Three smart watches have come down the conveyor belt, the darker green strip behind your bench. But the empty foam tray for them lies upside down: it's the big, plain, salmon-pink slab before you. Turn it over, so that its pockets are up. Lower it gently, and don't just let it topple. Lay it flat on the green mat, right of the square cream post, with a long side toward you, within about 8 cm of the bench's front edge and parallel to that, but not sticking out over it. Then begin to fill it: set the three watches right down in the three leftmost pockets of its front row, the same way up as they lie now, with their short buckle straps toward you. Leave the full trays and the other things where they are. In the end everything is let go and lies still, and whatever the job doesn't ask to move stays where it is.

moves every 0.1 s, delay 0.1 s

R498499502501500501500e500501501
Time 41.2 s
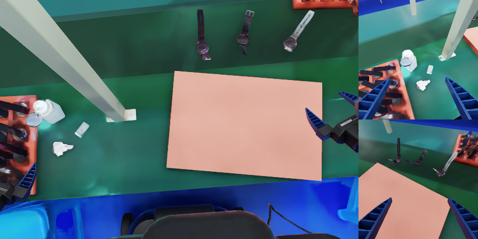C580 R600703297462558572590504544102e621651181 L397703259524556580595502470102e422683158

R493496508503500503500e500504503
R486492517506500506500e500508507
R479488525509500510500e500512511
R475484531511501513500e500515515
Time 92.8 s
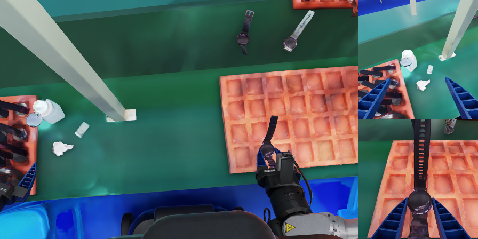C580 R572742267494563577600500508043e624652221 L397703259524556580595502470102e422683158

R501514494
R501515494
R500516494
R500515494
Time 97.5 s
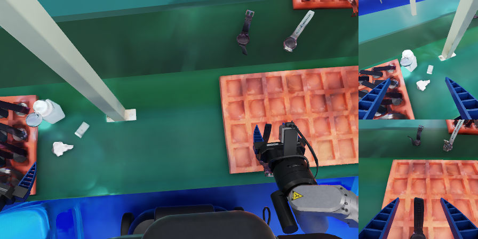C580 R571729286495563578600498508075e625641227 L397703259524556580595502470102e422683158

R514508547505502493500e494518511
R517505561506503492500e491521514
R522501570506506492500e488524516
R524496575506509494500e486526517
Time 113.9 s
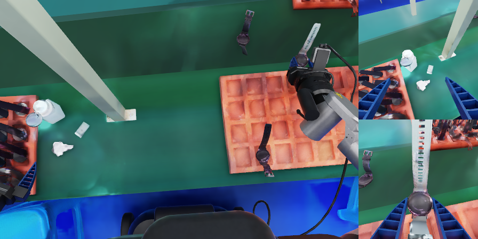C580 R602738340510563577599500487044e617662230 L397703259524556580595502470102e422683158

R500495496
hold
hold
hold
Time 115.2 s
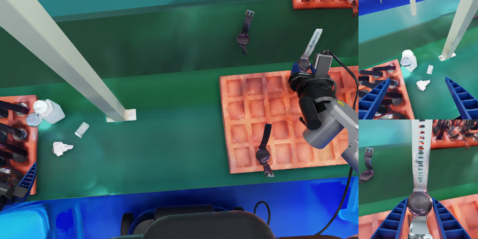C580 R603739333509561579599499490044e619662223 L397703259524556580595502470102e422683158

R492521459500496501490e502507466
R491520453500496501490e501506462
R488518448501495501490e501503458
R487516444500494501490e499499454
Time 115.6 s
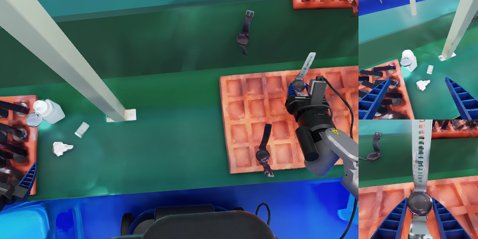C580 R600746316503559581600499497044e621664209 L397703259524556580595502470102e422683158

R486513441499494502490e498496453
R487508440499495502490e497491453
R487506440499495501490e495487455
R486502443498494501490e494485457
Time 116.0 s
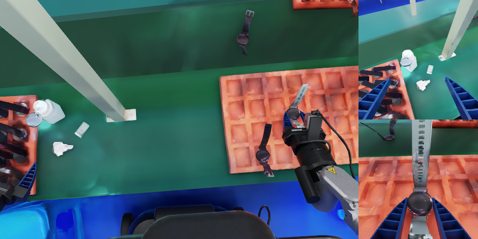C580 R595748293495559581600500507044e620660191 L397703259524556580595502470102e422683158

R487500446497494500490e493482461
R489497452497496500490e492481466
R489498457497496500490e492482471
R491497465498497500490e493484478
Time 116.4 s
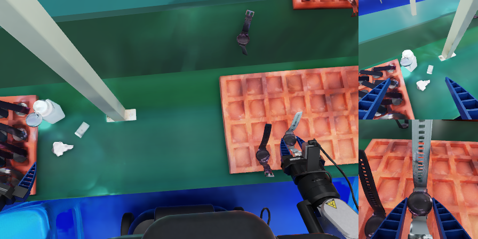C580 R590747273488561578599500515044e618654177 L397703259524556580595502470102e422683158

R494498474498498500490e495488484
R496499485e497493490
R498500494e498497496
R499500498
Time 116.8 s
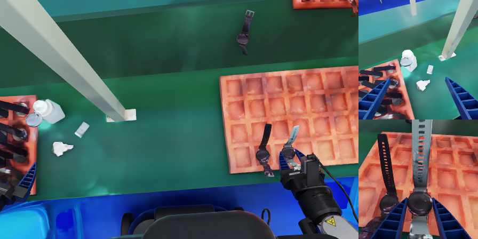C580 R589746266487563577599500517044e617650172 L397703259524556580595502470102e422683158

hold
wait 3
R499506501
R499512502
R500511501
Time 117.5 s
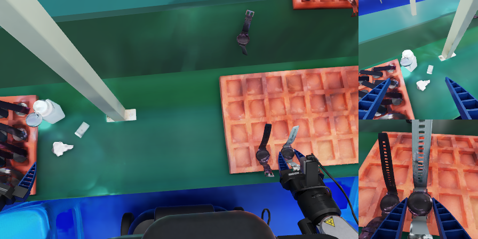C580 R589748266487562577599500517044e616652171 L397703259524556580595502470102e422683158

R501510500
R501512499
R501511499
R501508500
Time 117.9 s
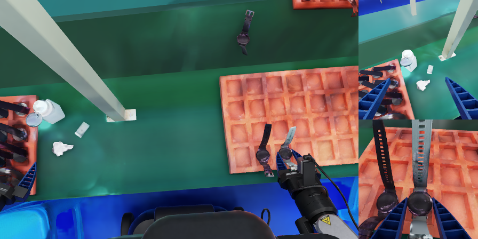C580 R589752266487562577599500517044e614656171 L397703259524556580595502470102e422683158

R500505500500500500514
R501503499499500500512
R501501500499501500510
hold
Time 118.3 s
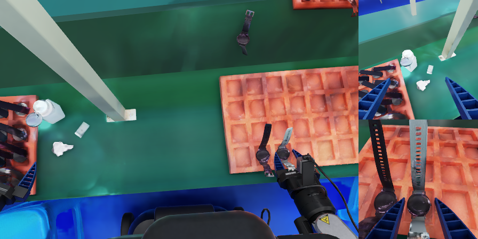C580 R589753267488563577599500516054e614657171 L397703259524556580595502470102e422683158

hold
hold
R501494499
R501488500
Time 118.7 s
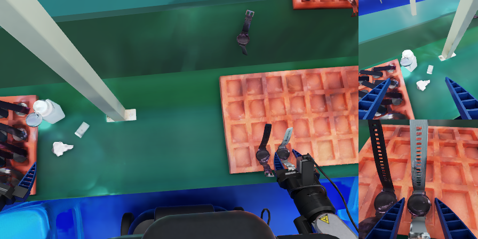C580 R589753266487563577599500516055e615656172 L397703259524556580595502470102e422683158

R500492500
R499493504
R499491507
R498489510
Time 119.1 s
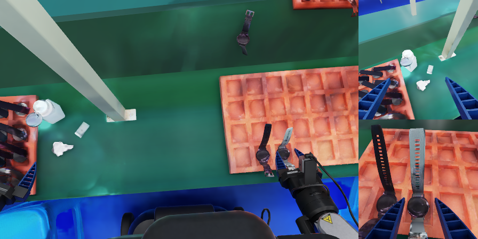C580 R589749268488563577599500516055e618652174 L397703259524556580595502470102e422683158

R497489509
R498489510
R497489510
R498491508
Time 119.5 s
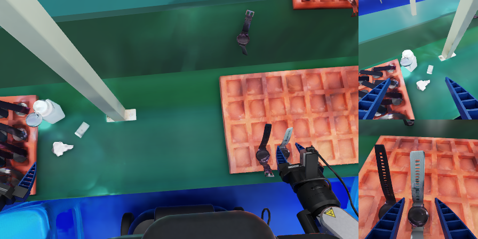C580 R588744272488563577599500516055e622649180 L397703259524556580595502470102e422683158

R498491507
R498490508
R498489510
R498489510
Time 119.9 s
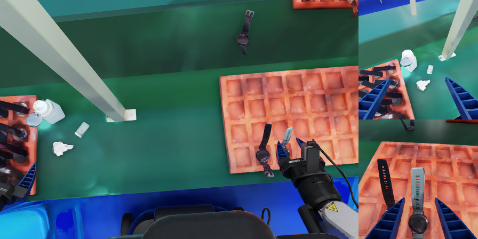C580 R588740276487563577599500516055e624645185 L397703259524556580595502470102e422683158

R498489509
R498489509
R499491509
R499490509
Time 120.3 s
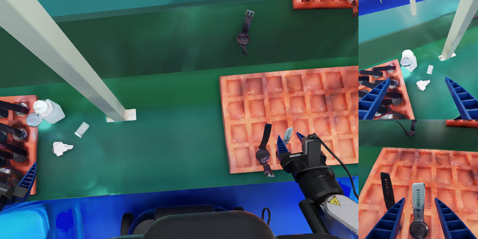C580 R587736279487563577599500516055e626642189 L397703259524556580595502470102e422683158

R499489509
R498489510
R499489510
R499488510
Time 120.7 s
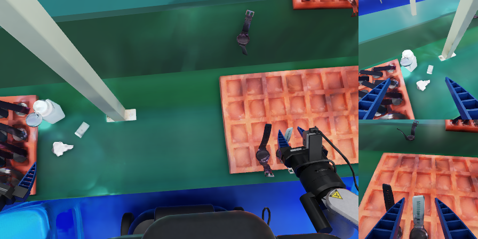C580 R586732283487563577599500516055e628639194 L397703259524556580595502470102e422683158

R499488510
R499490509
R499491509501500500505
R499490509500500500505
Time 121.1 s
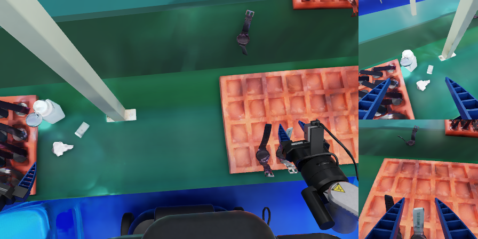C580 R586728287487563577599500517056e629635198 L397703259524556580595502470102e422683158

R499489510
R499488511
R499489510
R499489510
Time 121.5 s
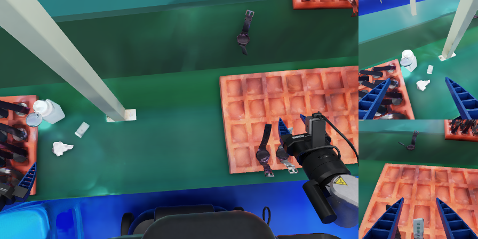C580 R585723291487563577599500516059e629632203 L397703259524556580595502470102e422683158

R499490508
R499494504
hold
hold
